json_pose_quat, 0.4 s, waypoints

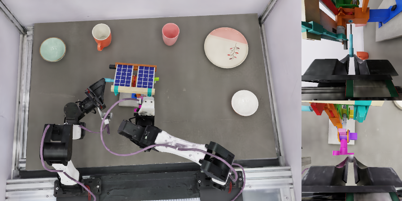R 269 -1 125, 76 -9 -65, -11 -99 1, 15. L 423 170 142, 60 -80 0, 1 1 -100, 15. Camera -14 -11 1441, 26 -1 -97, -5 -100 0
{"right": {"position": [0.269, -0.001, 0.125], "rotation": [0.026, 0.906, -0.048, 0.420], "gripper": 0.015}, "left": {"position": [0.423, 0.170, 0.142], "rotation": [0.230, -0.220, 0.671, -0.670], "gripper": 0.015}}

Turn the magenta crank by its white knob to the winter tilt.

{"right": {"position": [0.272, 0.009, 0.118], "rotation": [0.024, 0.905, -0.049, 0.423], "gripper": 0.013}, "left": {"gripper": 0.000}}
